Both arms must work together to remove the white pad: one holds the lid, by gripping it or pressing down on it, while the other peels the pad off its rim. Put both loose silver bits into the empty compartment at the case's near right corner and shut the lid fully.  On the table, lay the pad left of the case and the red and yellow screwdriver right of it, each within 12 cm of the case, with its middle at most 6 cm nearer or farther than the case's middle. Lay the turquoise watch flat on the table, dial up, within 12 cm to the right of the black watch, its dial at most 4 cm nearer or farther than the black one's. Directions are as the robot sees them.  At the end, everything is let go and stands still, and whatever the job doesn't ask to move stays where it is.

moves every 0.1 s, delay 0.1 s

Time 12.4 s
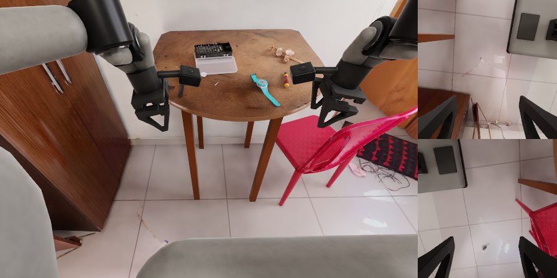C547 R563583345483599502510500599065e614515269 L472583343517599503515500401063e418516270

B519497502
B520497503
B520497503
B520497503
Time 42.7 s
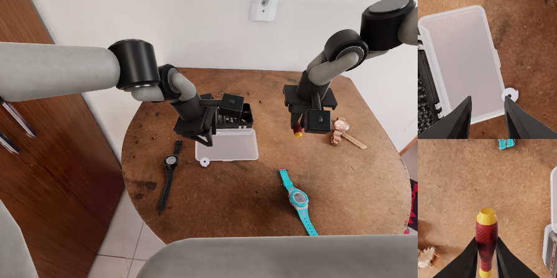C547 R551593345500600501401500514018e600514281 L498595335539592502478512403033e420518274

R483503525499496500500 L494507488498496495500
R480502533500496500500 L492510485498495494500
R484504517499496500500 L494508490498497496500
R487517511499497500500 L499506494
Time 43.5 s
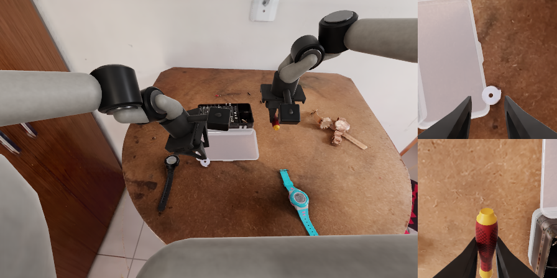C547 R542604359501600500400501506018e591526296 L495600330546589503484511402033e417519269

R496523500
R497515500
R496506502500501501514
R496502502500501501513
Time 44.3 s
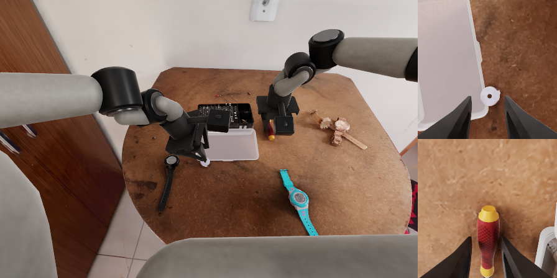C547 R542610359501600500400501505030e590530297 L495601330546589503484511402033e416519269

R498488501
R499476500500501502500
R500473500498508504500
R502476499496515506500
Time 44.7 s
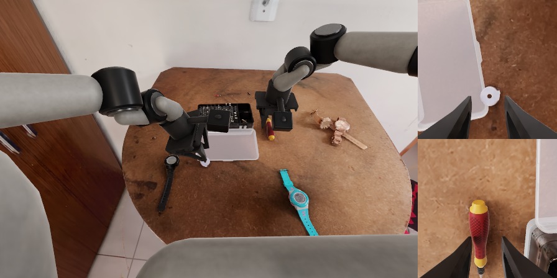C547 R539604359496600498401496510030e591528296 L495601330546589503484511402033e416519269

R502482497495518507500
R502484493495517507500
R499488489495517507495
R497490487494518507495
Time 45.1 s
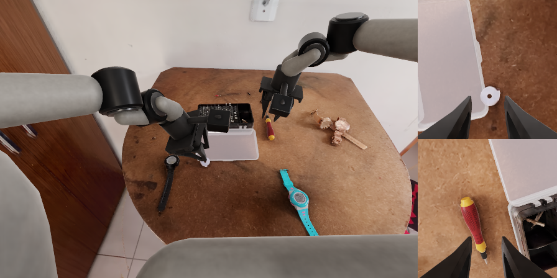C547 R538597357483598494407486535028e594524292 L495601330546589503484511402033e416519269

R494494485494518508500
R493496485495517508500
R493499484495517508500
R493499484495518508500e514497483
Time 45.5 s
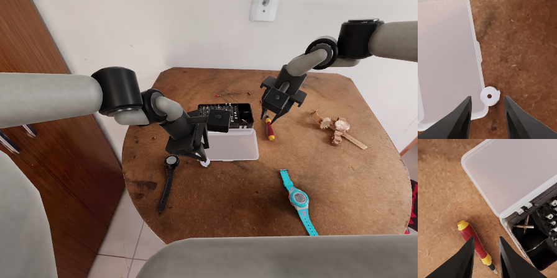C547 R535595352471595492419481556025e598521287 L495601330546589503484511402033e416519269

R493500484495518508495e514498483
R492502484495518509495
R493504484495518509500
R493504483494518508500 Le503495501
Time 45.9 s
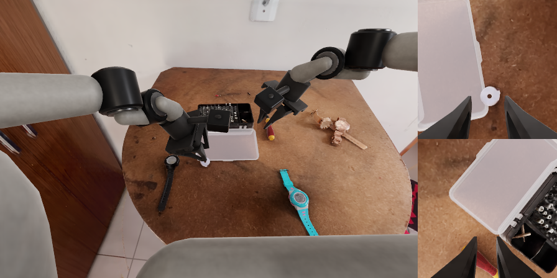C547 R530594347458591495439476575019e603519281 L495601330546589503484511402033e417519269

R492502484494518508500 Le503495501
R491501484495518509500 L500498501
R492502483495518509500 L501496502
R493503484494518508500 L500499500
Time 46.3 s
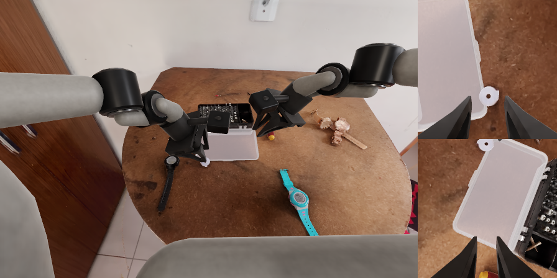C547 R526594340446584500463476590019e606518276 L495601329546589502484511402033e417519269

R493504483494517508500
R492503484495516508500
R496503489496511505500
R498506492497508503500
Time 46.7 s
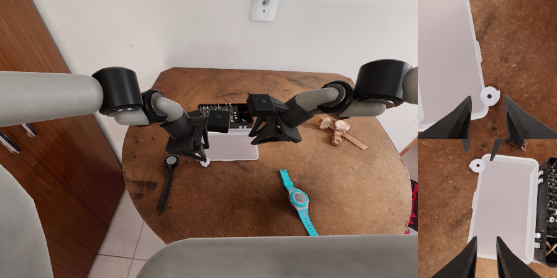C547 R522595335438578508486480597019e608518272 L495601330546589503484511402033e417519269

R498507494498507503500
R497509490497506503500
R499507493498505502500
R500507496499503501500
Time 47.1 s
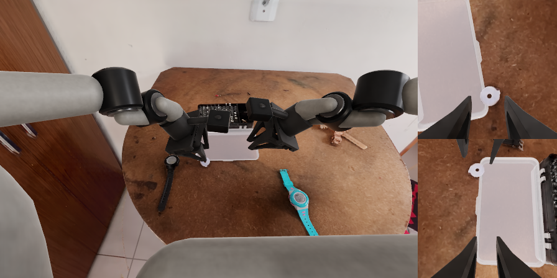C547 R521596333435575512496481598019e609519271 L495601330546589503484511402033e417519269

R501509497
R501510497
R501509498
R501506499
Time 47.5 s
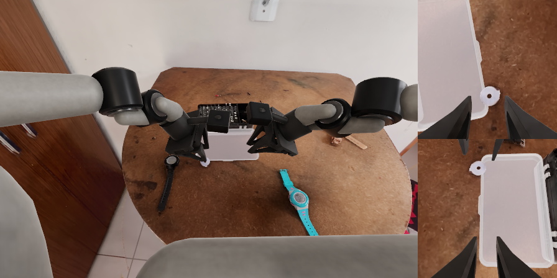C547 R521599332435575512498482598019e609520271 L495601330546589503484511402033e417519269

R500504498
R500502498
R500502498
hold
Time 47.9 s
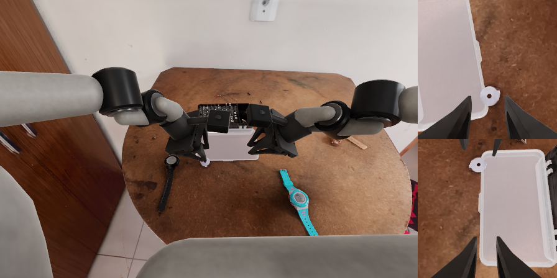C547 R521600332435575512498482598019e609521272 L495601330546589503484511402033e417519269

hold
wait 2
R500510500500500500495 L500510500
R501521500500500500495 L500521501
R500524498 L500522499
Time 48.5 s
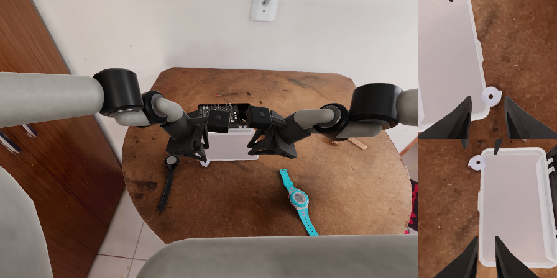C547 R522603332435575513498482598015e609522272 L495603330546589503484512402033e417519270

R499518498 L501519497
R498509500 L501511500
R499506500 L500509500
R499503500500499500495 L500505499
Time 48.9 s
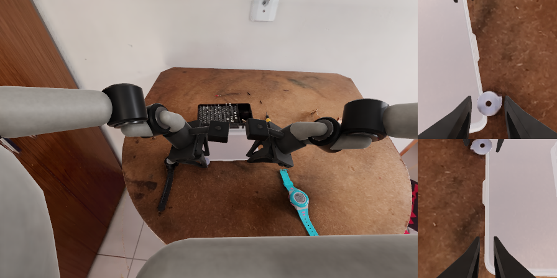C547 R522609332435575512498482598014e609526275 L495609330546589503484511402033e417523272

R499500500500500500495 L500502498
R499499499499500500495
R500500499499500500495
R500499499499500500495
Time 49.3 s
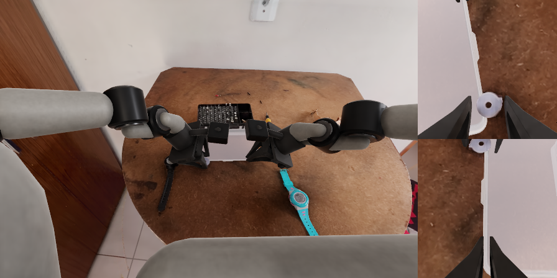C547 R522610332435575513498482598006e609526275 L495610330546589503484511402033e418523272

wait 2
R500500499499500500506 L500501500500500500495
L500500500500500500495
L500500500500500500492
L500499500500500500492
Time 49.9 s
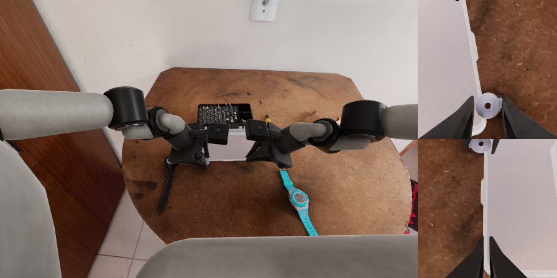C547 R522610332435575513498482598005e609526275 L495610330546589503484511402027e417523272

L500499500500500500492
L500499500500500500492
L500499500500500500495
L500499501500500501495
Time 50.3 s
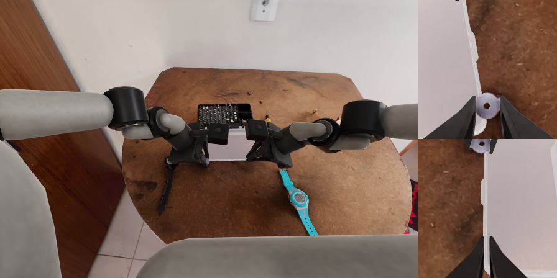C547 R522610332435575512498482598005e609526275 L495610330546589503484511402024e417523272

L500496501500500501506
L500493500
L500486499
L500481499
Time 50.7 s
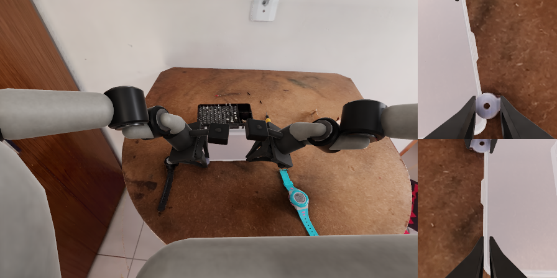C547 R522610332435575512498482598005e609526275 L495609330546589503484511402024e417522272

L500480500
L499485499
L499488498
L500489498
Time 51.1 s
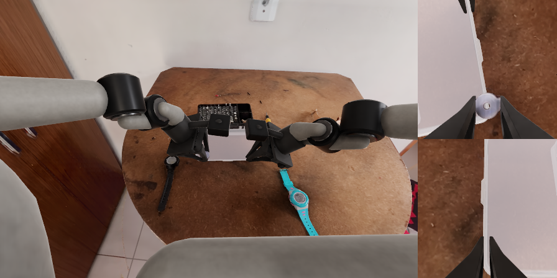C547 R522610332435575512498482598005e609526275 L495603330546589503484512402024e417520270

L500490499
L500490498
L500490498
L500492498
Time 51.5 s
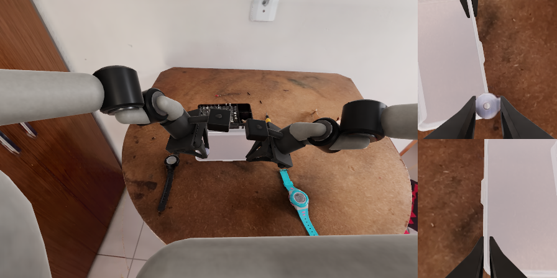C547 R522610332435575512498482598005e609526275 L495600330546589503484512402024e417518269

L500495499
L500497498
L500497498
L500497498
L500498498
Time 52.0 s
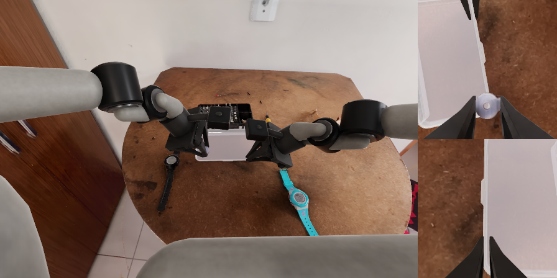C547 R522610332435575512498482598005e609526275 L495599330546589503484512402024e417518269

L500498499
hold
hold
hold
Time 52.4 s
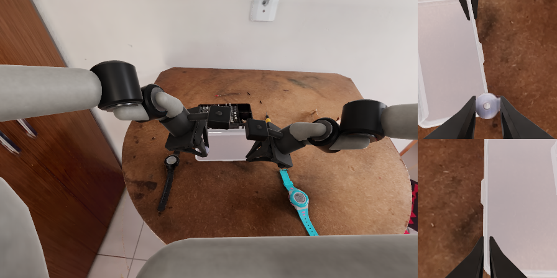C547 R522610332435575512498482598005e609526275 L495599330546589503484511402024e417517268

hold
L486499504499498499500
L471500509497496499500
L473501510498496500500
L476503516498495501500
L479503521497496499500
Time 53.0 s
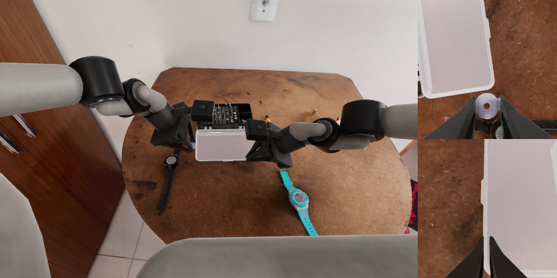C547 R521610332435575512498482598005e609526275 L486598333545589503488509401024e416516266

L475503527497495499500
L485505529496495499500
L497505532496496499500
L502505535496496499500
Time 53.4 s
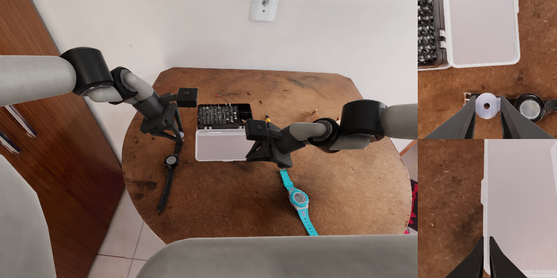C547 R521610332435575512498482598005e609526275 L478598344546589502495505400024e417519269

L503506535496496500500
L503507535497497500500
L505507534497497499500
L503515532
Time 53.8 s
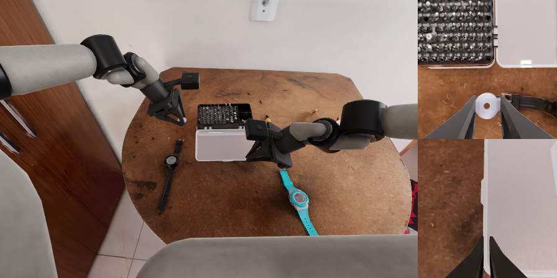C547 R521610332435575512498482598005e609526275 L479599361547588501501500400024e422525281

L503522530
L504521521e511524518
L504520509e505519510
L502522501
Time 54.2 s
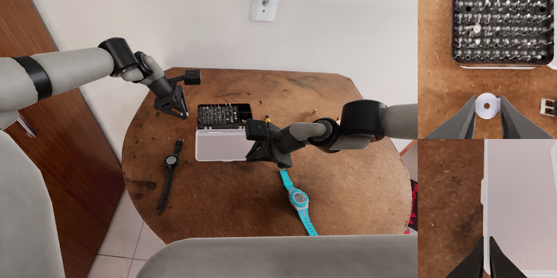C547 R521610332435575512498482598005e609526275 L480604370547588501502500400024e426532288

L499520499
L499515500
L499507502501500500514
L499504502501500501511
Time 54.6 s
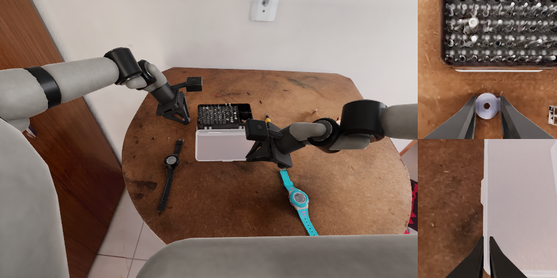C547 R521610332435575512498483598005e609526275 L480609369547588499502498400026e426535289

L498503502501500501507
L499503502
L498504501
L499503501
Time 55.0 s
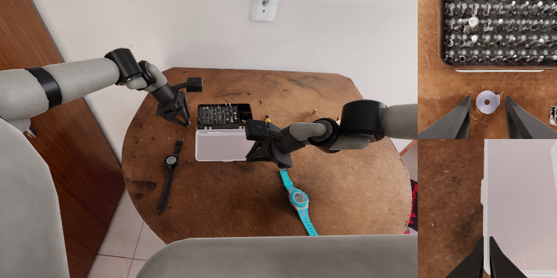C547 R521610332435575512498483598005e608526275 L480609369547588500501499400035e426535289

R500492499493500500500 L497490501503502497500
R500486497485499500500 L496477501505504493500
R500480501482499499500 L493471497508506489500
R500479505483500499500 L496472491510508486500
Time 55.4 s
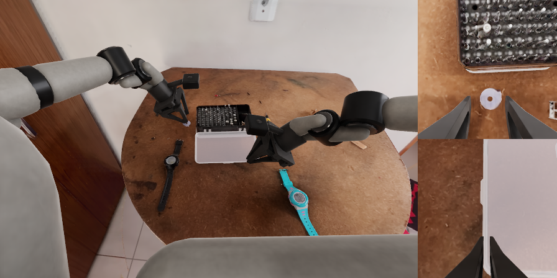C547 R522608330435576499497499600006e608525276 L479604370552585502497505400035e424534287

R500478507484501500500 L498480483509508485500
R500478509484501500500 L498484479509508485500
R499478510484501500500 L500487476510508485500
R499478512484501500500 L500489474510508485500
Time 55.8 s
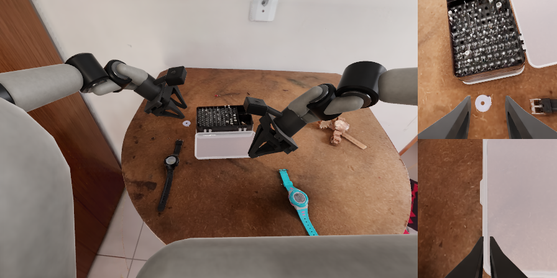C547 R522600329436573475497530595006e605523281 L480595362571570506486524404035e417533278

R499478514485501499500 L501492473509508485500
R499478515485501499500 L502492473510508485500
R499478517485501500500 L503491473510508485500
R499479518486501500500 L502491473510508485500
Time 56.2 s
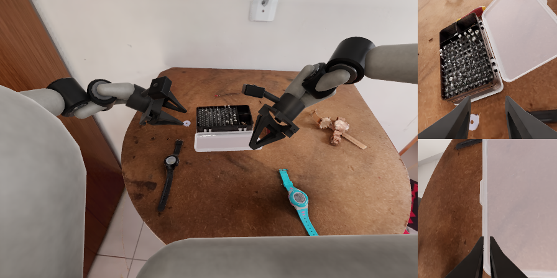C547 R522595330437565458497553585006e600524286 L481592353584554506481539410035e413535272

R498480519486501500500 L502490474510509485500
R498480520486501499500 L503491473509509485500
R498486516494501499500 L509500482505504491500
R497492512e496501504 L513508491e498510497
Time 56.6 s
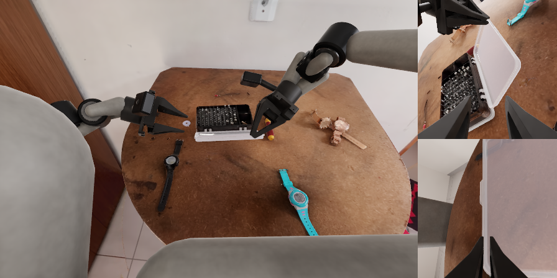C547 R522589334437552442497573568006e594525293 L483588342594535502481556419035e411539269

R498494509504501500500 L516507493e499508499
R499495508504501500500 L512504495
R499496507504501500500 L509504498
R499495507504501500500 L510503499
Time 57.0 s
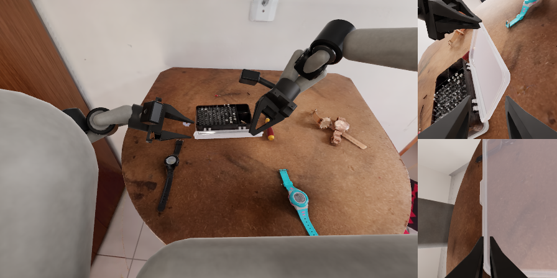C547 R522589335437552442498573568006e593526294 L487591341594535502481556419035e411541269

R499495507503500500500 L511503498
R500497505 L510503498
R501498503 L510502498
R501499502 L510502498
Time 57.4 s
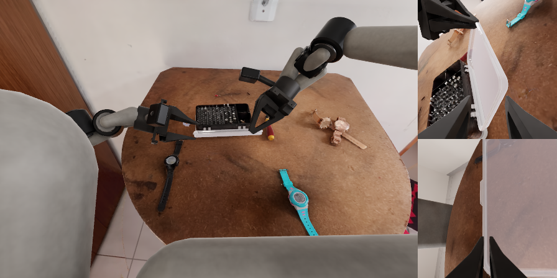C547 R521588336437553443498572570005e593526294 L490592341594535502481556419035e412542269

R501499502 L510502498
R500499502 L506501499
L504500498
L502499498
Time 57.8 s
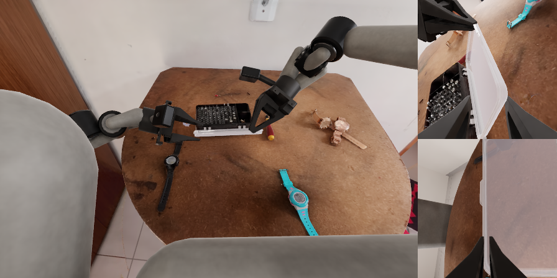C547 R521588336437553444498571570005e593526294 L492593341594535502481556419035e412543270

L502499499
L502500499
hold
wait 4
R500499499500500500514
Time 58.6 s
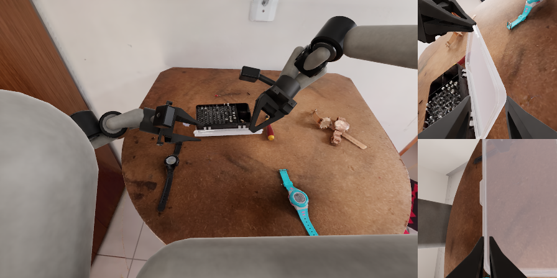C547 R521588336437554444498571570005e593526294 L493593340594535502481556419035e412543270

R500499499500500500512
R500499500500500500507
hold
hold
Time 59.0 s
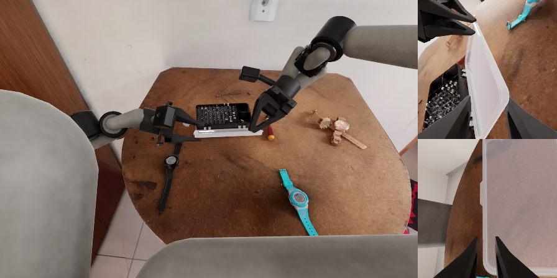C547 R522588336437554444498571570017e593526294 L493593340594535502481556419035e412543270

hold
R511493505
R522488511
R527489511 L500496501496498500500
R526493506 L499494503492496500500
R525497501 L498492503491495500500
